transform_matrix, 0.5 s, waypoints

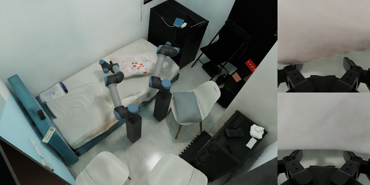R 561 -698 450, 9 53 -84, 94 -32 -11, 85. L 809 -58 459, -18 -50 -85, -96 29 3, 85. Camera -857 917 2775, 42 -36 -83, -65 -76 1
right matrix: 0.327 0.941 0.085 0.561 0.784 -0.321 0.531 -0.698 0.527 -0.107 -0.843 0.450; gripper: 0.085
left matrix: -0.227 -0.958 -0.177 0.809 -0.819 0.286 -0.497 -0.058 0.527 0.032 -0.849 0.459; gripper: 0.085

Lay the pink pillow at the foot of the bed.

right matrix: 0.327 0.941 0.085 0.557 0.784 -0.321 0.531 -0.706 0.527 -0.107 -0.843 0.451
left matrix: -0.227 -0.957 -0.182 0.818 -0.818 0.288 -0.498 -0.038 0.529 0.036 -0.848 0.471
